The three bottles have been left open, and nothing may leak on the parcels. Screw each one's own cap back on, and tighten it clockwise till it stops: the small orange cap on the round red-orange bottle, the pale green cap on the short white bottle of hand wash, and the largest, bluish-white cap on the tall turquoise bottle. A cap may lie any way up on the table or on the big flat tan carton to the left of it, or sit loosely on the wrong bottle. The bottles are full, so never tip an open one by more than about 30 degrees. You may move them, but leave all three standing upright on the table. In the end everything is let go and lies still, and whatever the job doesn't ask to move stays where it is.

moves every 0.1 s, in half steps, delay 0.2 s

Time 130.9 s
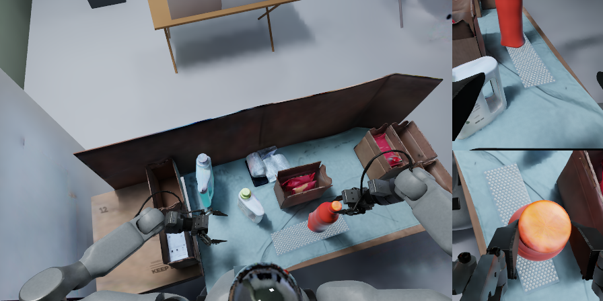C562 R596756321451587501500498600042e638644244 L499767305594534497497501400097e376701246

R406504463498460501490
R406504463498460501490
R397504461496454501490e494508571
R386504460496450501490e481502590
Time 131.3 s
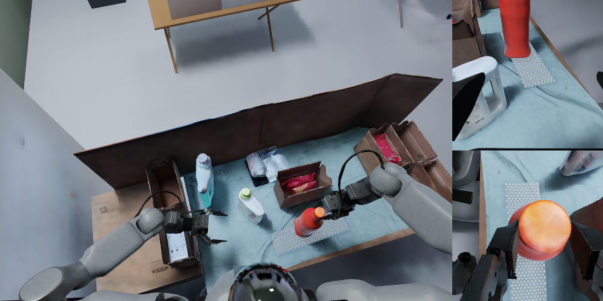C562 R579756315453587488472498596042e639646250 L499767305594534497497501400097e376701246

R378504462498448501490
R374504461498448501490
R380504462496452501490
R387504466496454501490e423492606
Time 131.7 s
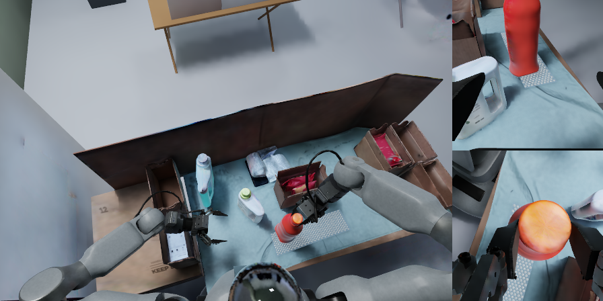C562 R557756309460587472440498580042e632645267 L499767305594534497497501400097e376701246

R401504476496462499490e428502593
R409502483498468501490
R414504490498472501490
R412504496498476501490
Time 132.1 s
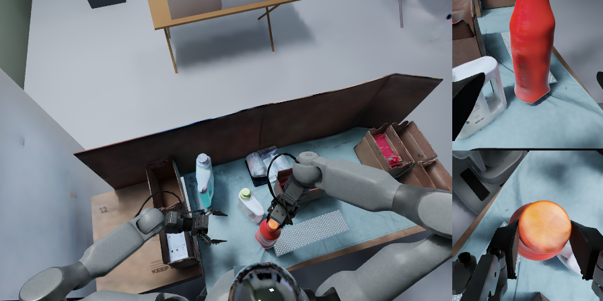C562 R536756304471587461418499558042e616641287 L499767305594534497497501400097e376701246

R417506501498480501490
R425508503498482499490
R450520501498490499490
R471528499498494501490e480532536
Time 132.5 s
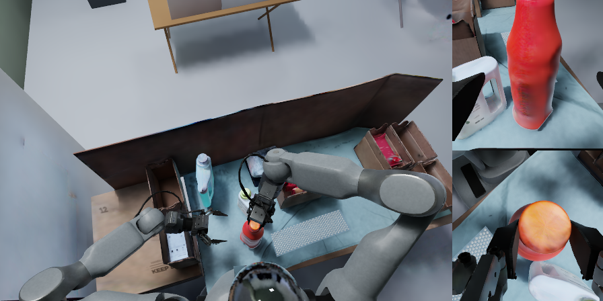C562 R520757304479587456409499542042e601641299 L499767305594534497497501400097e376701246

R491530496e501534529
R497526495
R497516495
R502512494
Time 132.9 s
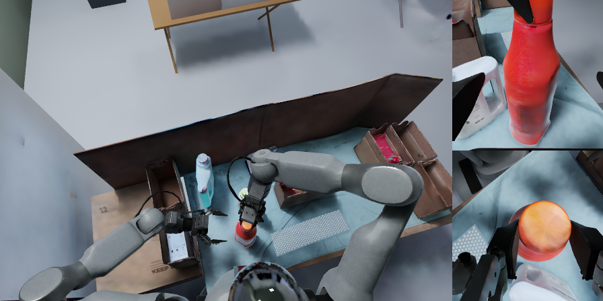C562 R514761305481587455407499537042e595644305 L499767305594534497497501400097e376701246

R502510492
R502510492
R502512492
R502512492
R502512492
R502512492
R502510492
R502510492
R504512493
R504512493
R502512492
R503510495 L532512504
R503510495 L563522506
R503508495 L579526498
R503508497 L578528495
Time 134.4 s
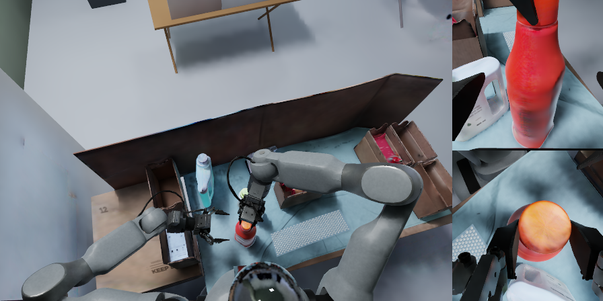C562 R514761305481587455407498537042e595645305 L503769307594534498498502400097e377701250

R505508497 L560524493
R505506497 L541518494
R503506497 L519508499
R503506497e507512506 L506502500e505492512
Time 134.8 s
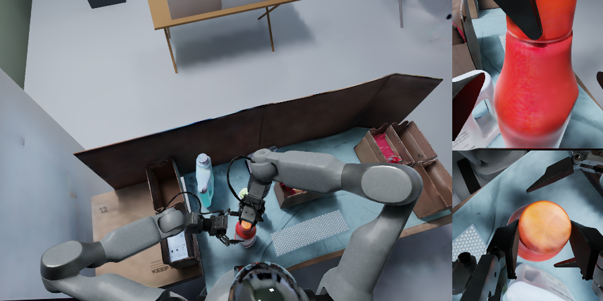C562 R514761306481587455407498537042e595645305 L517774306594534498497502400097e380703265

R503506497e507512506 Le501492504
R502506494
R503506497
R503506497
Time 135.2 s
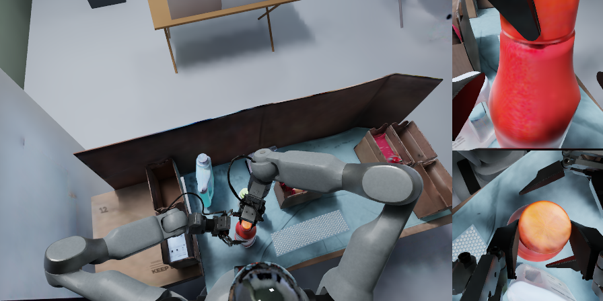C562 R514761306480587455407498537042e596646305 L519774306594534497497501400097e381702268

R503506497
R503504497
R503504497
R503504497
R503504497
R503504497
R503504497
R503504497 L499500502500500500460
R503504497 L500500500500500500460
R503504497 L500502500500500500460
R502504499 L502502494500500500460
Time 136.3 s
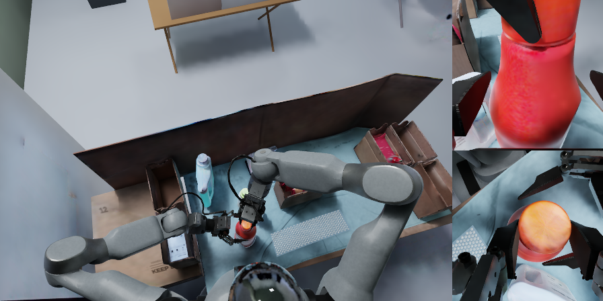C562 R514761305480587455408499538042e596646306 L519774306594534498497501400079e381702268

R501504498 L503500495500500500460
R501504498 L503500495500500500460
R501504498 L503500497500502500460
R501504498 L503500497500502500460
